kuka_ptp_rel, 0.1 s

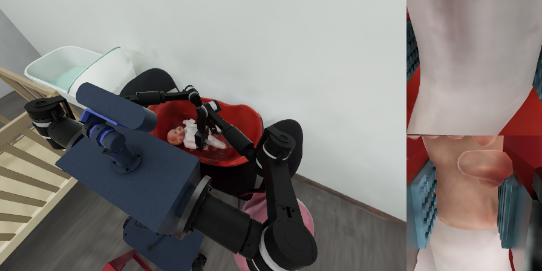R joints -18 106 -42 74 82 150, 382 0 95, -1 -3 -100, -100 1 1, 23. L joints 17 97 -33 94 -53 26, 567 -20 94, 24 -34 -91, 89 45 6, 50. Camera -56 -238 1024, 48 26 -84, 47 -88 0

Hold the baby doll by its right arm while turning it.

R: PTP_REL {A1 -0.48, A2 0.34, A3 0.51, A4 -0.51, A5 -0.33, A6 -0.17}
R: GRIP(0.0)
L: PTP_REL {A1 0.37, A2 0.30, A3 0.56, A4 0.11, A5 0.37, A6 0.32}
L: GRIP(39.8)
